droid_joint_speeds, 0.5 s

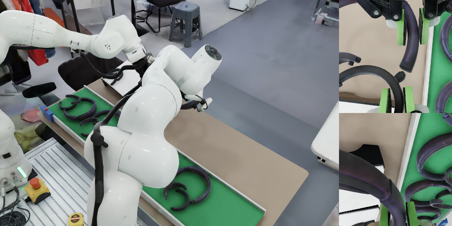R joints 29 14 -7 -93 33 112 92, 572 -49 239, -8 48 -87, -98 -18 -1, 15. L joints 5 7 -33 -106 -24 133 63, 575 33 254, 15 -51 -85, -97 -25 -2, 13. Camera -104 -720 1051, 52 52 -67, 71 -71 0

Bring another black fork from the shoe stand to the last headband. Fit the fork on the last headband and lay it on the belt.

[0.00, 0.00, 0.00, 0.00, 0.00, 0.00, 0.00, 1.00, -0.01, -0.01, 0.01, 0.00, -0.01, 0.01, 0.00, 0.69]
